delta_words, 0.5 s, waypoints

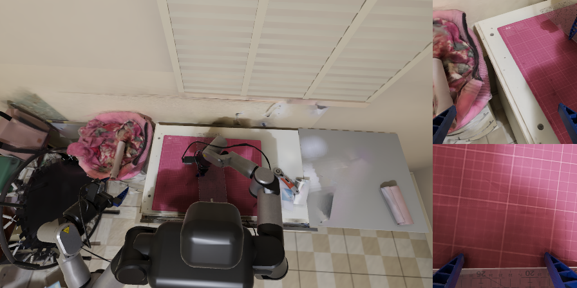R -93 1166 359, -38 93 -3, -8 0 100, 81. L -436 948 211, 35 59 73, 91 -1 -42, 102. Camera 1178, 1 92 40, 100 -1 0

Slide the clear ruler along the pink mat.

R right 27 down 3 near 12 tipaway 0 close 1
